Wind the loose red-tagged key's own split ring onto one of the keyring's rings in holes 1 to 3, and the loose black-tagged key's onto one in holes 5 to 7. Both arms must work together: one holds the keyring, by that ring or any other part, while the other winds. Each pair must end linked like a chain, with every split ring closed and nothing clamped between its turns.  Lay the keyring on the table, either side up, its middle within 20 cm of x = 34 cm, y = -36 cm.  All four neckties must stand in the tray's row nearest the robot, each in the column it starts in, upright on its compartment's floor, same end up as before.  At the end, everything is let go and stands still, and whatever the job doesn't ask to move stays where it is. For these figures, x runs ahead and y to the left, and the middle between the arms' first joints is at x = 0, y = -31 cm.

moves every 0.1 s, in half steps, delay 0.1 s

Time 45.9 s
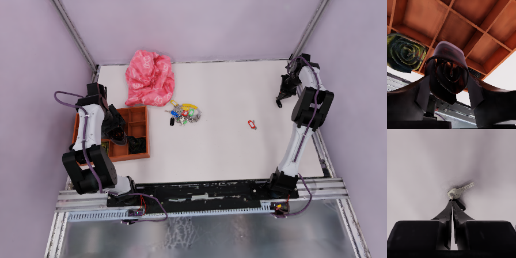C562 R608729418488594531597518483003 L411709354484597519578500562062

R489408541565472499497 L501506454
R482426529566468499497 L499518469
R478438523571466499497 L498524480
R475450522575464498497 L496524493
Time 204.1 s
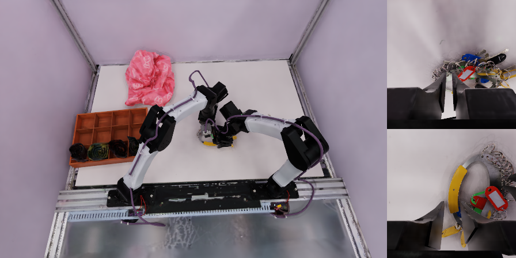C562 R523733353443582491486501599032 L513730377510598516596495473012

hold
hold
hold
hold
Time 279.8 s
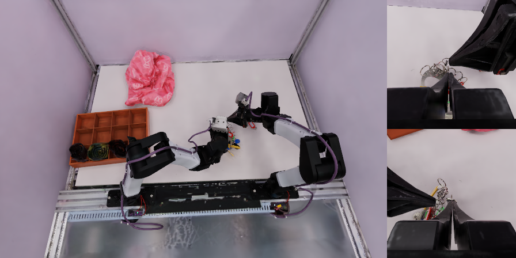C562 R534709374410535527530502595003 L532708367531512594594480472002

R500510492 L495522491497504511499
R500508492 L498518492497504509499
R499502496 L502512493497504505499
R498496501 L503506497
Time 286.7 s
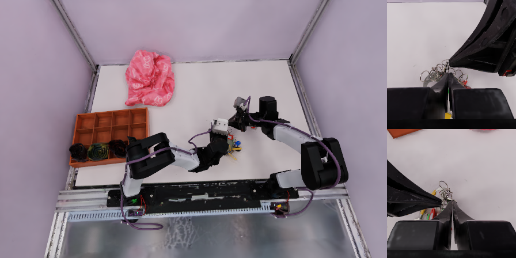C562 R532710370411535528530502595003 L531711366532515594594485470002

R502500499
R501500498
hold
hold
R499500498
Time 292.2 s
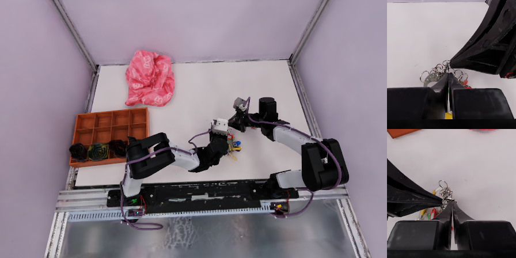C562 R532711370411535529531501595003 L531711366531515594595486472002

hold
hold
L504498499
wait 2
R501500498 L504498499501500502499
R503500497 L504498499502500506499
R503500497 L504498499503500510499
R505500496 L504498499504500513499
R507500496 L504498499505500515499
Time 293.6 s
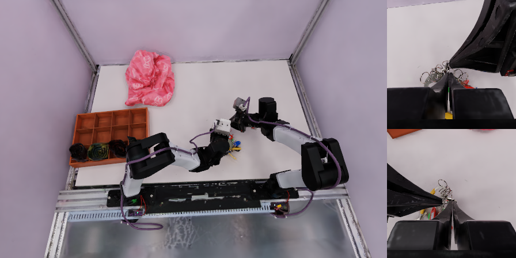C562 R532711370411535529531501595003 L531711366531516594595495470002

R512500492 L504500499507498515499
R512500492 L504500499507498515499
R512500492 L504500499507496517499
R512500492 L502500499507496517499
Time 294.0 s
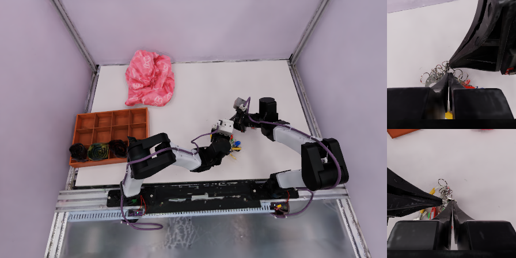C562 R532711370411535529532501595003 L531711366530516594595502469002

R512500490 L501500498507496517499
R512500490 L499500498505496517499
R514500490 L499500498505496517499
R514500490 L499500498504496513499
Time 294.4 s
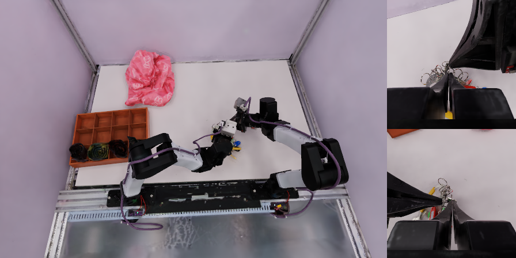C562 R533711370411535529531501595003 L532711366529516594595508469002

R512500490 L499500498505496509499
R510500491 L498500499504496507499
R510500491 L498500499504496505499
R510500491 L498500499503496503499
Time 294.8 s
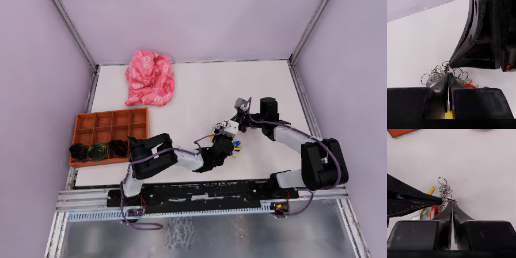C562 R533711370411534529531501595003 L532711366529516594594512469002

R508498493
R506500494 L494502502
R503500497 L493504504
L491504505
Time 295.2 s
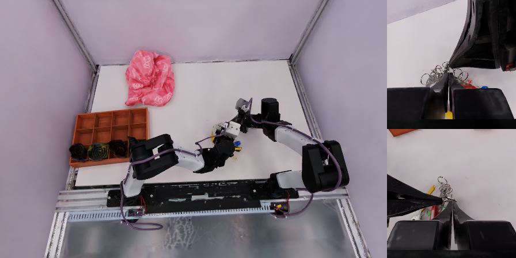C562 R534711369411535528531501595003 L533711365530515594594512468002

L491504505
L491504505
L492504502
L494504502
L494504502
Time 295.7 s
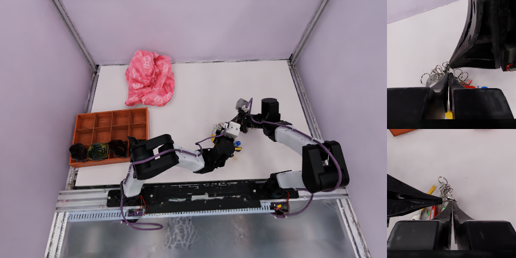C562 R534711369411535528530501595003 L533711365529515594594512469002

L494504502
L494504502
L494504502
L494504502
L494504502
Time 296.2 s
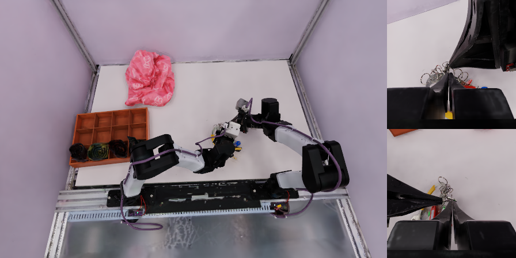C562 R534711369411535528530501595003 L533711365529515594594512469002

L494504502
L494504502
L496504501
L496504501
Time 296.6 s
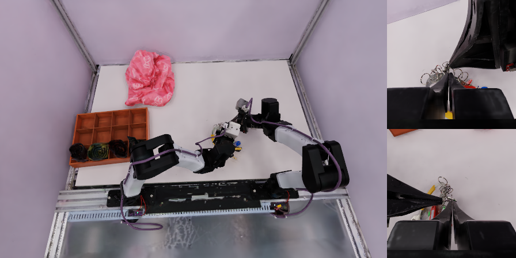C562 R534711369411535528530501595003 L533711365529515595594512469002

L496504501
L496504501
L496502501
L496502501
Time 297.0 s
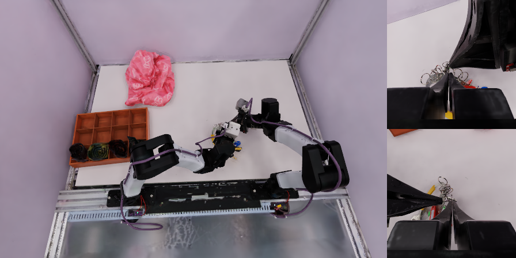C562 R534711369411535528530501595003 L533711365529515595594512469002

L496504501
L496504501
L496502501
L496502501
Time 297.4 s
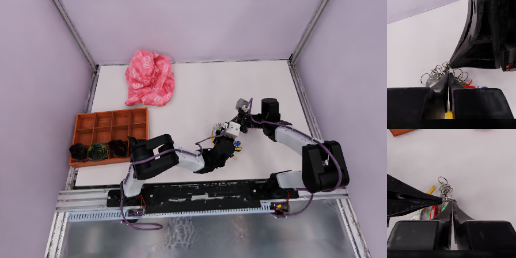C562 R534711369411535528530501595003 L533711365529515595594512469002

L496502499
L496502501
L496502501
L496502501
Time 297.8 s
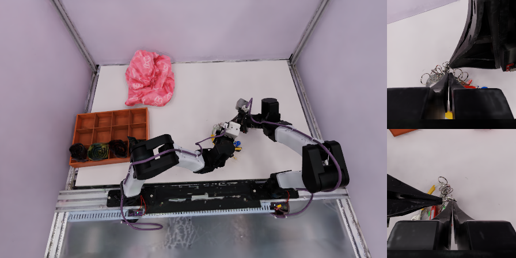C562 R534711369411535528530501595003 L533711365529515595594512469002

L496502499
L496502501
L496502501
L496502501
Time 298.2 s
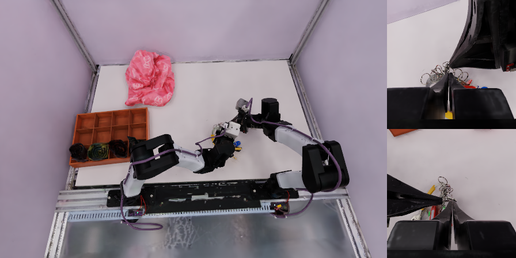C562 R534711369411535528530501595003 L533711365529515595594512469002

L496502501
L498502499
L496502501
L496502501
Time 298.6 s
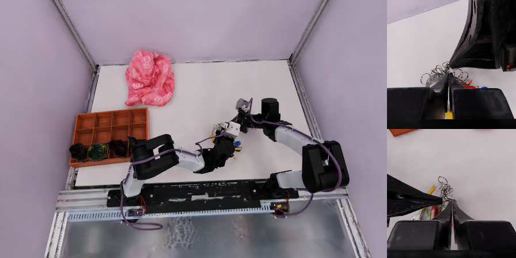C562 R534711369411535528531501595003 L533711365529515595594512469002

L498502501
L498502499
L498502499
L498502501
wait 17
R502500499
hold
R504498499
R504498499
R506496500
R506496498
R506496498
R505496496
R505496496
R507496496
R505496496
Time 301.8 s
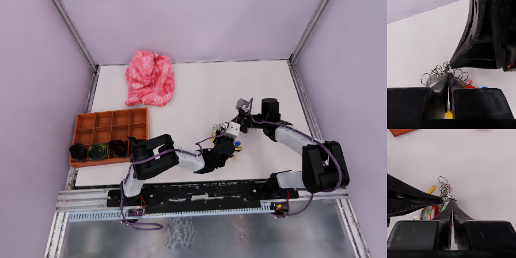C562 R534711368411535528531502595003 L533711365529515595594512469002

R505496496
R502494499
R500494500
R501492502506498498498
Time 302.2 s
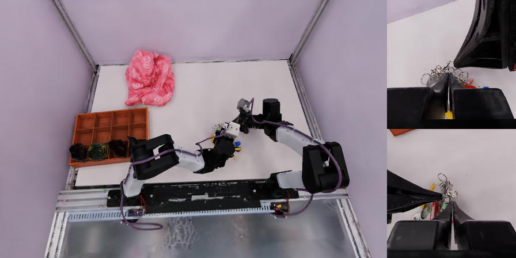C562 R535711368411535529532504595003 L532711365528515595595513470002

R501492502506498500498
R499492502506498500498
R499492502
R499492502
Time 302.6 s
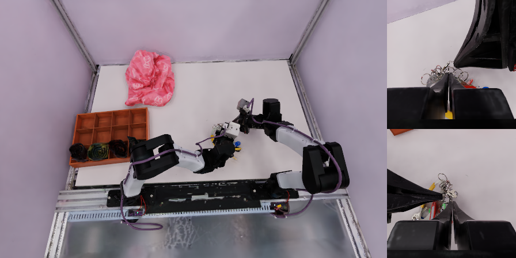C562 R535711368411535528531502595003 L532711365528515595595513470002

R499494502
R499494502
R499496502
R498496501
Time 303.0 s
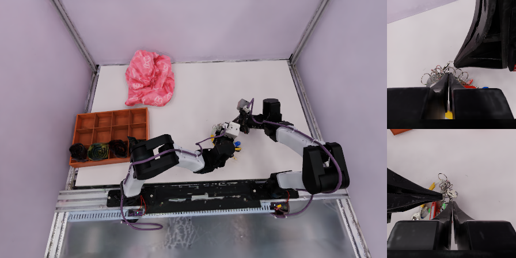C562 R535711368411535528531502595003 L533711365528515595595512470002

R500496500
R500496500
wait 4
R498498501497500490498
R496498501494500479498 L502502499501502502499
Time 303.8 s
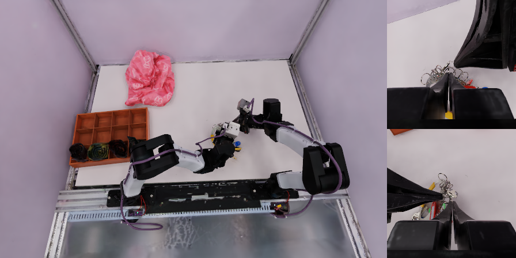C562 R535711368411535529531501595003 L533711365528515595595512470002

R495496504491500469498 L502502499501502504499
R495498504489500464498
R495502504490500459498 L500502500500500506499
R494504502488500460498 L499504498500500506499
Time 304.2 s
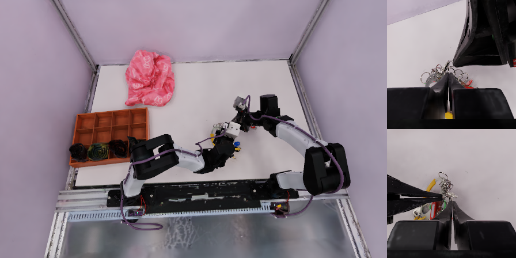C562 R535709368417549527531501595003 L533710365529514595594512470002

R494506502487500458498 L499506498500500508499
R496510501487500458498 L501506498500500508499
R499510502485500457498 L501506498500502508499
R501512502485502457498 L503506497500502508499
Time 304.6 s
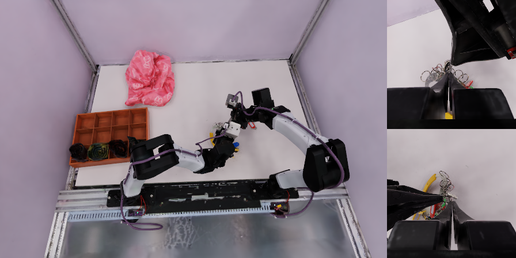C562 R534709369426563523530501595003 L532710365528514595594515471002

R502512501487502456498 L505506496500502508499
R504512501488502454498 L505506496500502506499
R505510503488502454498 L508504498
R505510503488504454498 L508504498499502504499
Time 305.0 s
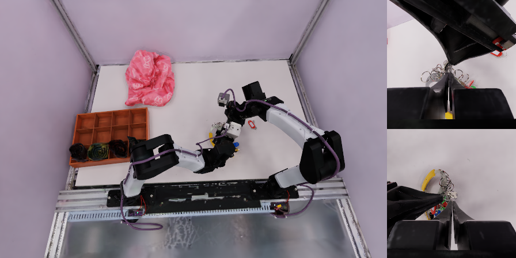C562 R532709369438576518529502596003 L532710365527515595594518471002

R507510502488504454498 L510504497
R507508504490504453498 L510502497501502504499
R509508501487504452498 L509502495
R507508502487506452498 L509502495
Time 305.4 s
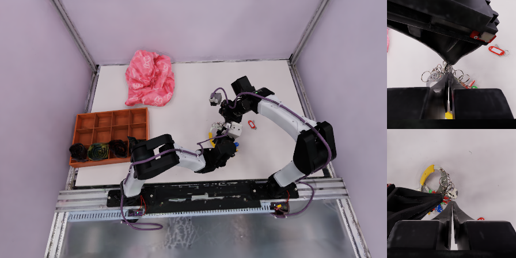C562 R532709370452587513528502596003 L532711366525515596594521472002

R509506501489506451498 L508500493501504502499
R509506501489506451498 L510500493
R513506500495506462498 L510498493
R515504500498506471498 L511498495
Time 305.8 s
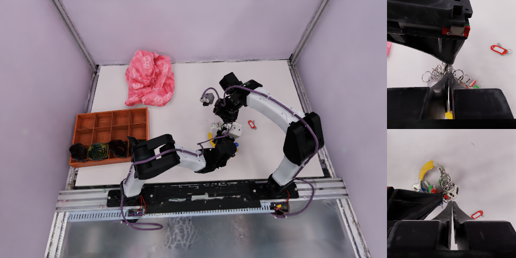C562 R530710370468594507528503596003 L531711366524515596593523472002

R515504500500506481498 L511496495
R515502500501506483498 L509496495
R513502500502504485498 L507496496
R511502501502504485498 L504496499
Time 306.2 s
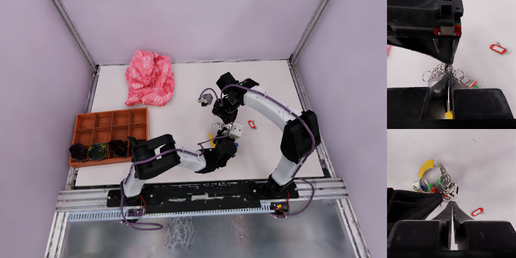C562 R531710370470595507530502595003 L532711366526515595593523471002

R509502501500502487498 L502496499
R507504504501502489498
R506504505500502494498
R506502505
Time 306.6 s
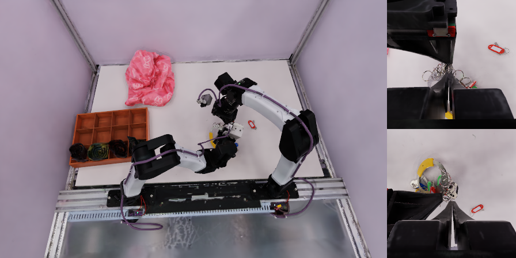C562 R532710370475597507531501595003 L533711365527516595593523470002

R504502505
R502502506
R501502504 L498496501
R501502504 L496498501
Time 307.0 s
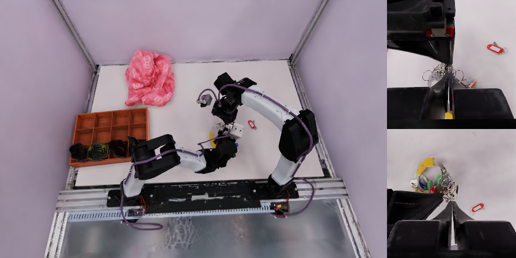C562 R532710369476597506531501595003 L533711365527516595593523470002

R501502504 L496498501
R501502504
R501502504
R501502504
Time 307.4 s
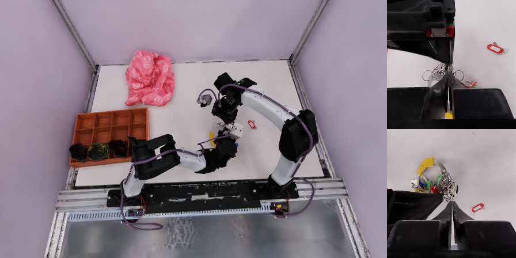C562 R532710369476597506531501595003 L533711365527516595593523470002

R501502504
R501502504
R501502504501500498498 L498498501504498505499
R503504503500500494498 L500498500505498511499
R503504503500500492498 L500498500507498515499
R503502503500500492498 L499498502507498517499
R503498503500500492498 L502494501508498519499
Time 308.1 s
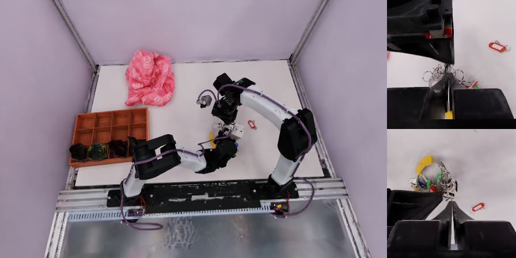C562 R532711369479598505531502595003 L532712365527516595591528470002

R504494501500500492498 L502492501508498519499
R504494501499500490498 L504492501510496518499
R504496501499500490498 L502492499510496520499
R504496499499500490498 L502492499510496520499
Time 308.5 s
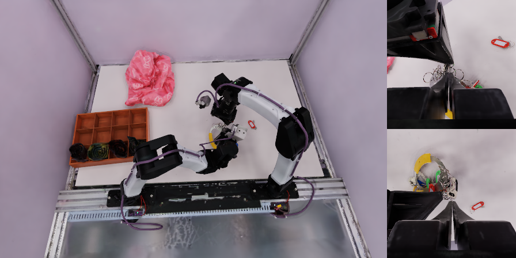C562 R533711369483598504530502595003 L533712365526516595588537470002

R504496499499502490498 L502492499508496520499
R504496499500502492498 L502490501506496513499
R504494501 L502488501505496509499
R504496501 L501490502504496505499
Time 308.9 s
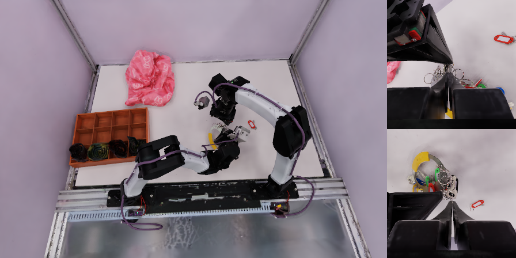C562 R533712369486599503530501595003 L533713365525515596585544471002

R504496499 L500490500
R502496499 L500490500
R502496499 L500490500
R502496501 L501492502
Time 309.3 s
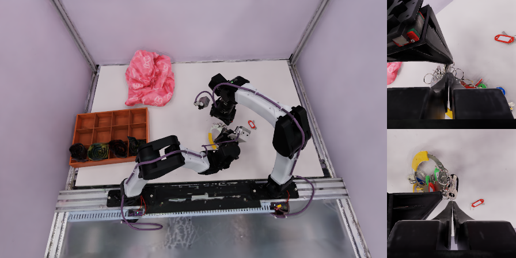C562 R533711369487599503531501595003 L533712365524515596585545472002

L501494502
L499496502
L498496501
hold
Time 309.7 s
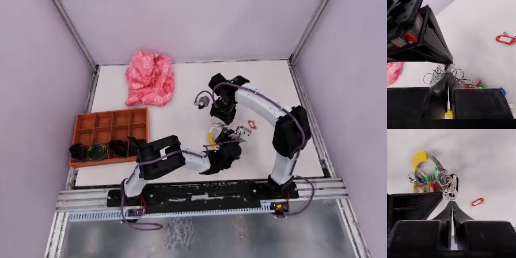C562 R533711369487599503531501595003 L533712365523514596584546473002

hold
R500502500499500496498 L500498500504500505499
R499502498498500492498 L500498500505500511499
R501504498496500487498 L500498500507500515499
R503504497497500484498 L502500499507500517499
R505504496495500483498 L504498499508502519499
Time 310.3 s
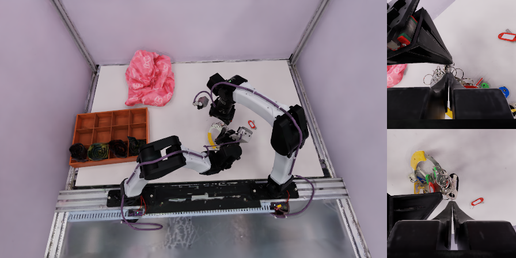C562 R532711369491600502531501595003 L533712365522514597581553474002

R507502496495500483498 L504498501508502519499
R507502496494500481498 L506498500508502519499
R509502495496500480498 L506498500507502517499
R509502495496500480498 L506498498507502517499
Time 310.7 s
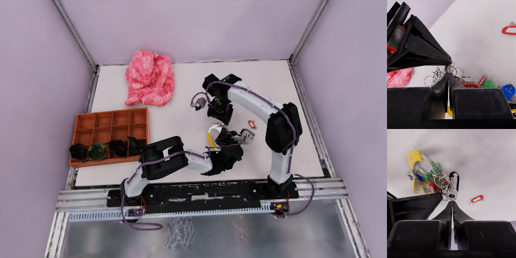C562 R532712369499600500530501595003 L533712365520513597574562476002

R508502493494502481498 L506498498507502517499
R509500495496502487498 L506496498505502511499
R509502495497502490498 L506496500504502505499
R509500495498500494498 L506496500
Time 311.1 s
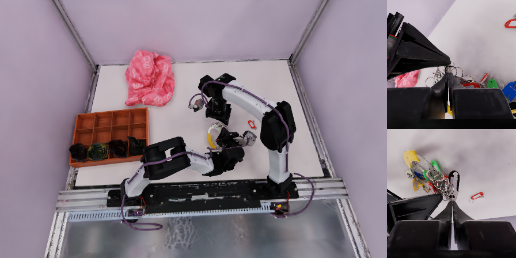C562 R532712369505600498531501595003 L533713365519513597569569477002

R508500493 L506496500
R508500493 L506494500
R506500494 L504496501
R507500496 L504496501
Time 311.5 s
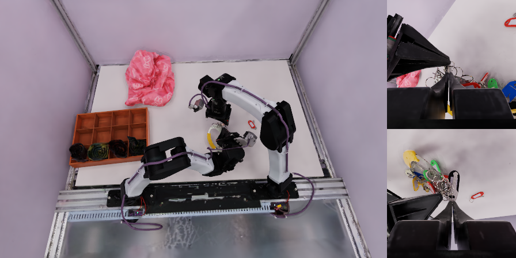C562 R532712369506600498531500595003 L533713365520513597568570477002

R505500496 L504496501
R505500496 L502496501
R503500497 L502496501
R503502497
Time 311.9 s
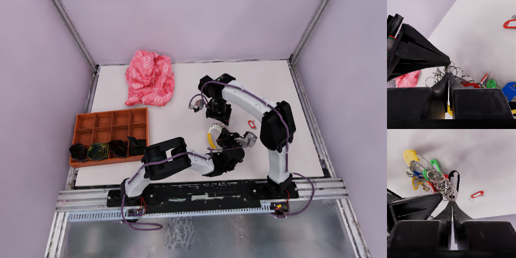C562 R533712369506600498530500595003 L533713365520512597569569477002

R503500497
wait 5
R500502500500500500514
R500502500500500500507
R500502500500500500505
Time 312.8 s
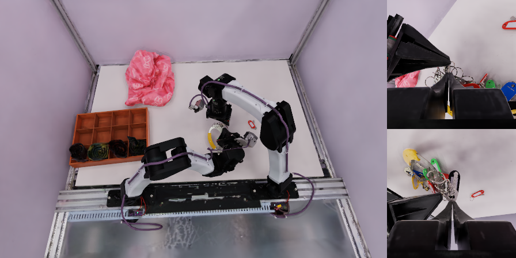C562 R534712367509600495530502595013 L534712365521512597569568477002

R492504509
R488504514506500506500
R488504514506500506500
R488502516506500506500
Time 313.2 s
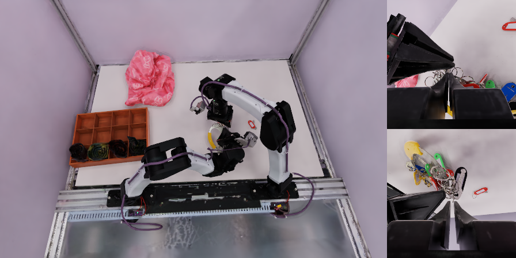C562 R535712367510599494530502595009 L534712365521512597569568477002

R488502514506500506500
R489502512506500505500
R492500509
R497500505
hold
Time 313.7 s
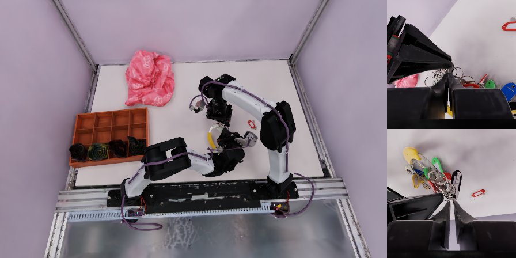C562 R534712368508600497530501595009 L534712365521512597569568477002

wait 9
R498498501502500506500 L498500501499500496499
R498496501504500511500 L498500501498500492499
R496496501506500519500 L498500501495500485499
R494492500508500525500 L500496500495500476499
R492486502510500533500 L500494500493500469499
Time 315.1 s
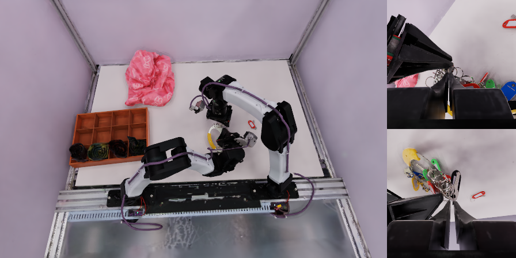C562 R534713368504600498531501595009 L533713365520513597570567477002

R490482503511498536500 L500492500491502465499
R489482505512498540500 L498490499491502463499
R487480506515496541500 L497492497490502461499
R485482507515496543500 L495492497488502462499
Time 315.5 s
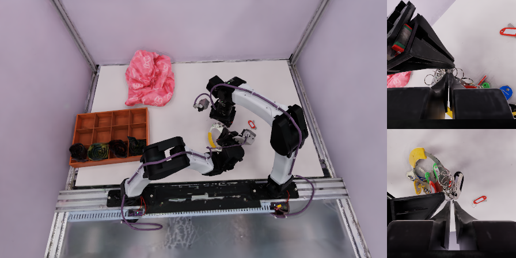C562 R534712368489599502532501595009 L534712365521513597579557475002

R483482507515496543500 L495494497488502460499
R484484509515496543500 L495494497488504460499
R482484510515496543500 L495496497488502460499
R482486510515494543500 L495496497488502462499
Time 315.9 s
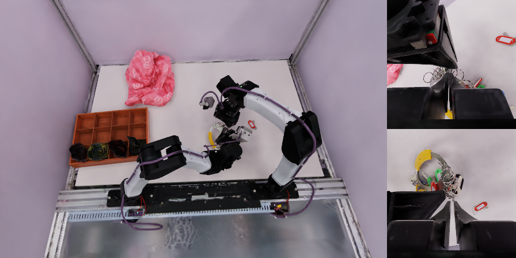C562 R535712367472596508533502594009 L533712366523514596586543473002

R482484510515494543500 L497496497488502462499
R480482510517494541500 L496496495489504464499
R478482511517494541500 L496498495489504466499
R479480513517494536500 L496500495491504469499
